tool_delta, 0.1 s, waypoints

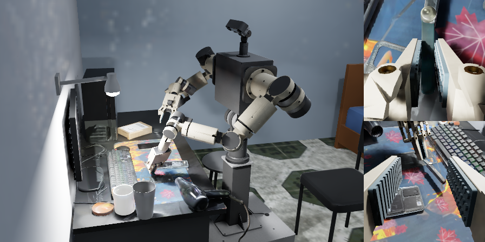R -87 657 1802, -22 46 -86, -97 -14 17, 36. L -141 827 1580, -30 82 50, 86 0 51, 10. Camera 871, 0 34 94, 100 0 0

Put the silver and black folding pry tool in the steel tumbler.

R500500500500498501501 L505499494500499501496
